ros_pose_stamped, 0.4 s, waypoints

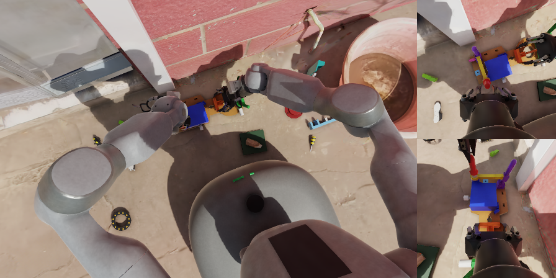R 507 2 29, 1 50 -86, 100 -2 1, 60. L 457 169 131, 0 0 -100, -32 -95 0, 31. Camera 312 99 1142, 5 -2 -100, -32 -95 0
right_pose: {position: {x: 0.5067, y: 0.0016, z: 0.0291}, orientation: {x: -0.687, y: -0.678, z: -0.188, w: 0.181}}
right_gripper: {position: 0.0600}
left_pose: {position: {x: 0.4567, y: 0.1695, z: 0.1313}, orientation: {x: -0.986, y: 0.164, z: 0.000, w: 0.000}}
left_gripper: {position: 0.0314}

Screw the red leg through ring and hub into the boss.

right_pose: {position: {x: 0.5069, y: 0.0015, z: 0.0291}, orientation: {x: -0.688, y: -0.677, z: -0.188, w: 0.181}}
right_gripper: {position: 0.0188}
left_pose: {position: {x: 0.4560, y: 0.1696, z: 0.1170}, orientation: {x: -0.986, y: 0.165, z: 0.000, w: 0.000}}
left_gripper: {position: 0.0319}
